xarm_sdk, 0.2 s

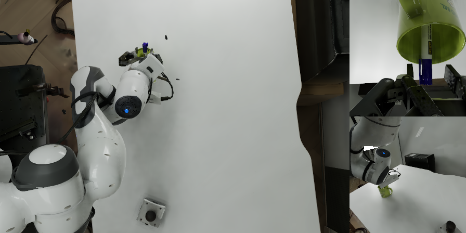R 484 336 121, 11 61 -79, -98 18 0, 48. Camera 572 21 1421, -1 7 -100, 100 -10 -1
arm.set_servo_cartesian([483.6, 335.9, 120.9, 179.9, 38.0, -100.2])
arm.set_gripper_position(458)

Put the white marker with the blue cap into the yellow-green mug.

arm.set_servo_cartesian([482.2, 325.1, 167.8, 179.9, 38.0, -100.3])
arm.set_gripper_position(848)
